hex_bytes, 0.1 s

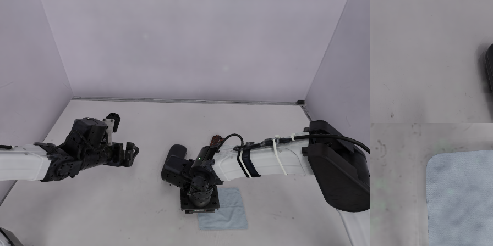R 52 646 370, 0 98 20, 100 -1 4, 30. L -183 542 506, 33 59 73, 94 -17 -29, 90. Camera 661, 1 65 76, 100 -2 0

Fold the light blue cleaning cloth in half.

80D7F77DF800800800AB0800800800800800800000
